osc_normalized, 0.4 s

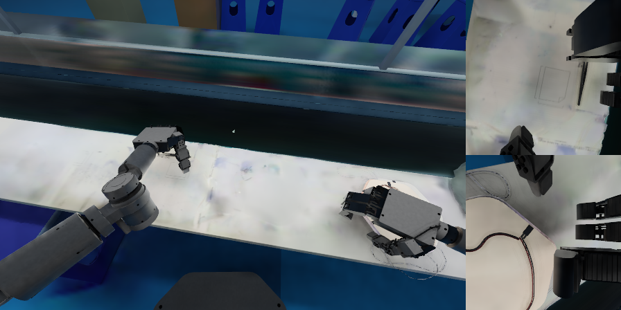R 382 -423 68, 2 7 -100, -90 -43 -4, 49, tips -60 -62 140, -71 -119 138, -47 -136 136, -5 -90 65. L 601 143 76, -31 -26 -91, 81 43 -40, 124, tips -62 49 146, -90 185 128, -72 216 121, -11 105 33. Camera 244 -41 623, 56 -1 -83, -1 -100 1

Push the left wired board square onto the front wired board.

[-0.005, -0.002, -0.132, -0.012, 0.012, 0.006, 0.19, 0.000, 0.000, 0.000, 0.000, 0.000, 0.000, 0.000, 0.000, 0.000, 0.000, 0.000, 0.000, 0.000, 0.000, 0.000, 0.000, 0.000, 0.000, -0.93, 0.000, 0.000, 0.000, 0.000, 0.000, 0.000, 0.000, 0.000, 0.000, 0.000, 0.000, 0.000]
